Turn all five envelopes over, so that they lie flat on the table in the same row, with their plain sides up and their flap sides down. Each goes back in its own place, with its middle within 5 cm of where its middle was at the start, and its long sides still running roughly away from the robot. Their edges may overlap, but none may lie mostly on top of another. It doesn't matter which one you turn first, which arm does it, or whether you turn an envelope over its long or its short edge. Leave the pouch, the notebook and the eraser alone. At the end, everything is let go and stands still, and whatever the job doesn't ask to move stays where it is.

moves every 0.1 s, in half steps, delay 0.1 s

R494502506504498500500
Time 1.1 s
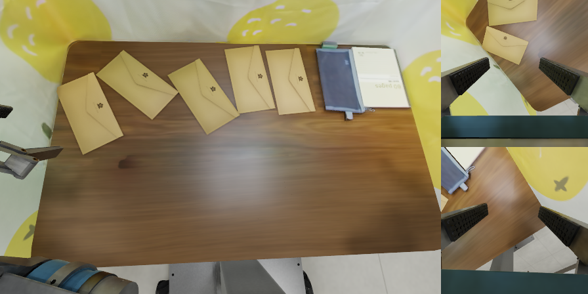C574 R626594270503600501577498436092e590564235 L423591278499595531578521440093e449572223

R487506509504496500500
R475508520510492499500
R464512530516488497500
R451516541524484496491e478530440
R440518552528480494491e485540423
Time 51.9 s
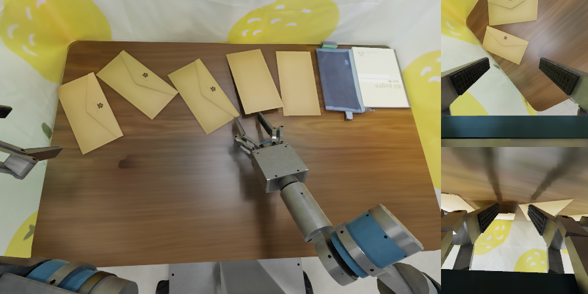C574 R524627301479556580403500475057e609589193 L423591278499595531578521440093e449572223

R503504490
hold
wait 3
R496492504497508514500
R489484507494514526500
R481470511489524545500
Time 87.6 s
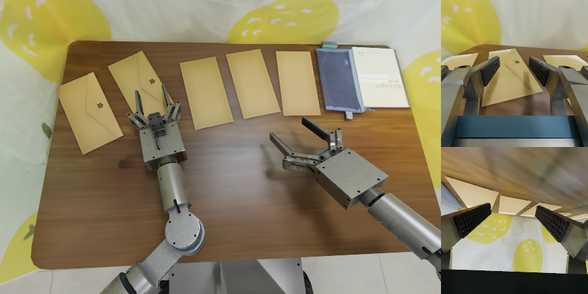C574 R544617296460554574412500453084e600579154 L459623321462534586592504539059e443586182

L513494523490466495500e578470593
L511496517494478496500e537476575
L505496512498486498500
L502506504500494498500
L504512500
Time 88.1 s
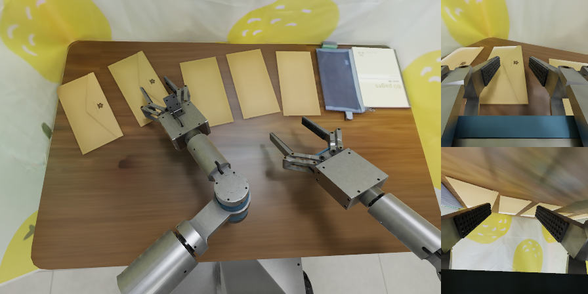C574 R544617296460554574412500453084e600579154 L461624325448540576584504555059e457582198

L504512498e483498519
L502506500e478496525
hold
hold
hold
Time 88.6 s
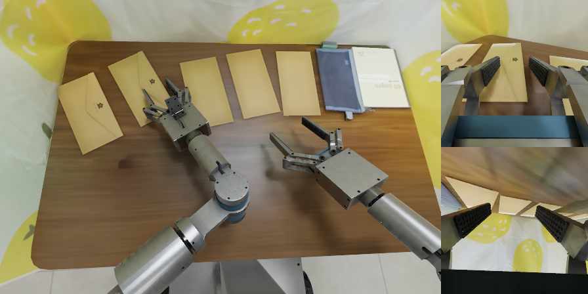C574 R544617296460554574412500453084e600579154 L461627324449541575584504555059e454581200

hold
hold
hold
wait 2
L500510500
L498520500498500502500
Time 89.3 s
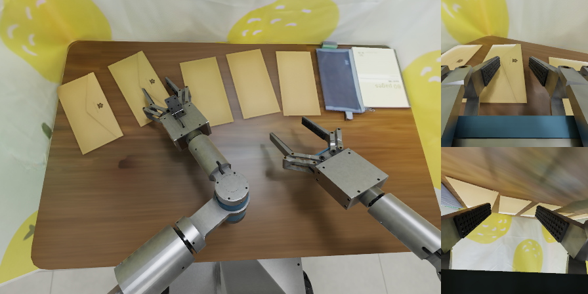C574 R544617296460554574412500453084e600579154 L460627324448540576583504555059e454581201

L498520500
L502516500e487496517
L504508498500502500477e483498517
L502500496500500500477
L500500496500500500487
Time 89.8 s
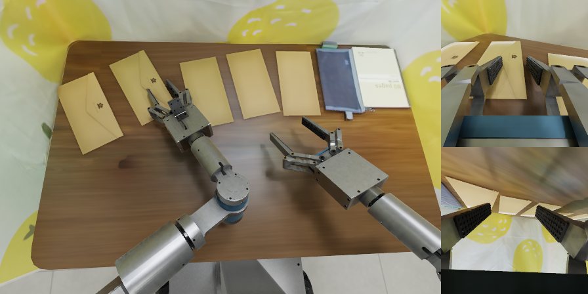C574 R544617296460554574412500453084e600579154 L462629325449539576584504554040e453581203

hold
hold
hold
L500502498498500500506
L500500500
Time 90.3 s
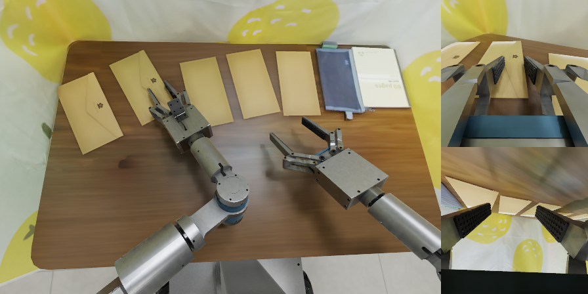C574 R544617296460554574412500453084e600579154 L462629325449540576584503555040e453581203

L502498500
L502496500
L502494502
L502494502502500502500e489494519
L502492502e484494523
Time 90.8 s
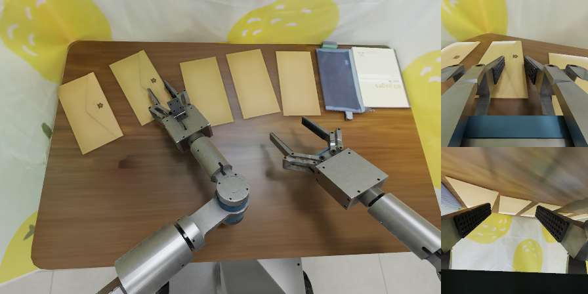C574 R544617296460554574412500453084e600579154 L462629324449540576584504555040e452581203

L498490502
L500488502
L500490502
L500492502
L500494502e491496511
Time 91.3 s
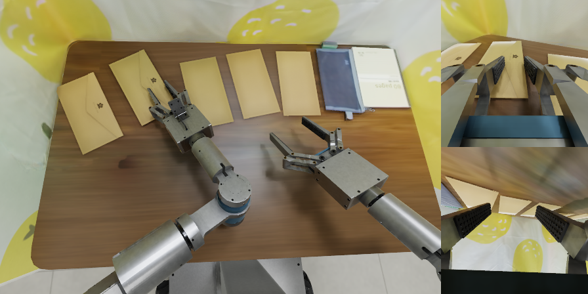C574 R544617296460554574412500453084e600579154 L462627324448540576584505555040e451580206

Le491496511
hold
hold
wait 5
L500496500
L500494498502500502500
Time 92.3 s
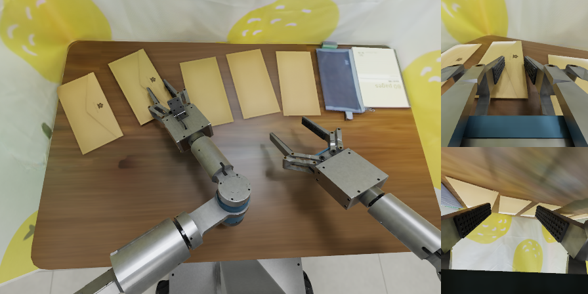C574 R544617296460554574412500453084e600579154 L462627324448540576584505555040e449580207

L498492498
L496490500502500502500
L494488500502500502500e483498511
L494486498502502504500e481496513
L492484499504502506500
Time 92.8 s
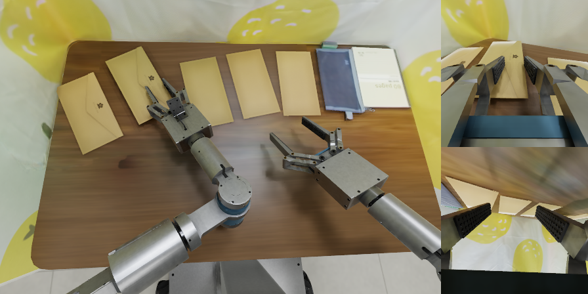C574 R544617296460554574412500453084e600579154 L461624324448537577584506554040e448580208

L492486499504500506500
L492486497502502506500
L492484497501502508500
L490484497499504512500
L490484497499504514500e481496511
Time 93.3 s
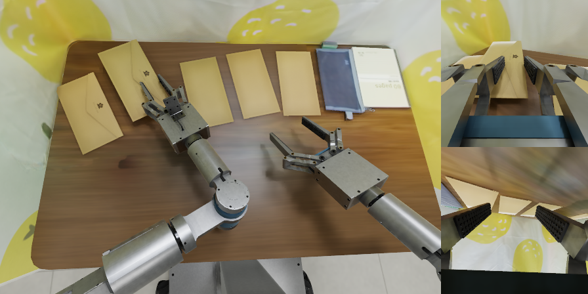C574 R544617296460554574412500453084e600579154 L459619324447531579584511552040e445580208

L488484497497504518500e483494515
L490484499495506522500
L488484499494508524500
L488486497492508526500
L488488497490508529500
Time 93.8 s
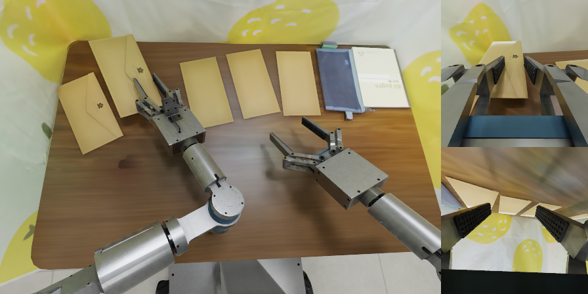C574 R544617296460554574412500453084e600579154 L456616323446525580583532546040e441579210

L490488497488508533500
L494488498486508533500
L496488498484508533500
L498488498484508533500
L500490498484508533500
